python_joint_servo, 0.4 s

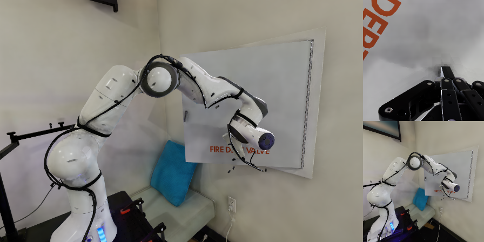R joints -22 37 2 -95 93 106 -75, 757 -32 255, 56 82 -13, -37 38 85, 0. Camera -54 -625 519, 58 79 -20, 79 -60 -6
arm.servo_j([-0.387, 0.642, 0.032, -1.663, 1.616, 1.853, -1.303])
arm.gripper.move(0.000)

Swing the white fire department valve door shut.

arm.servo_j([-0.297, 0.798, 0.067, -1.405, 1.684, 2.017, -1.233])
